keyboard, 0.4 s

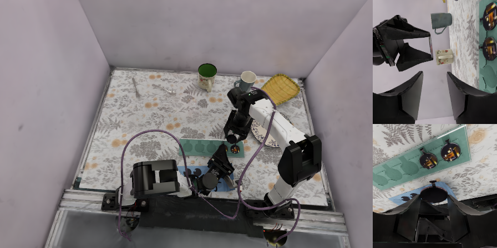R 205 808 366, 0 100 2, 90 1 -45, 44. L 157 820 312, 63 7 77, -9 100 -2, 41. Camera 937, 0 88 47, 100 0 0

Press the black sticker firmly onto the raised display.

R> d1 x7 L> r1
